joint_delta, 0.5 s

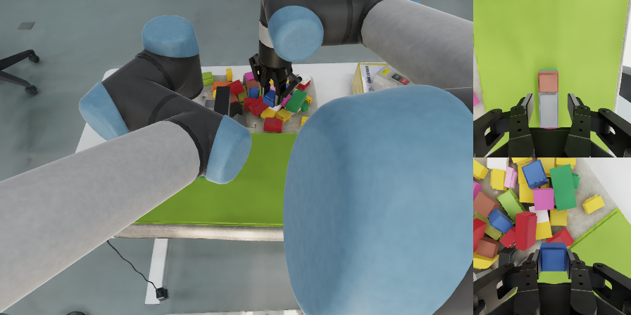R joints -177 -67 86 -108 -90 46, 628 -78 107, 0 0 -100, -68 -73 0, 29. L joints -214 -86 113 -116 -90 59, 469 97 88, 0 1 -100, -100 5 0, 44. Camera 86 -6 625, 57 2 -82, 0 -100 -3

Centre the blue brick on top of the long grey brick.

R623447568484500905471 L659433519544500658499
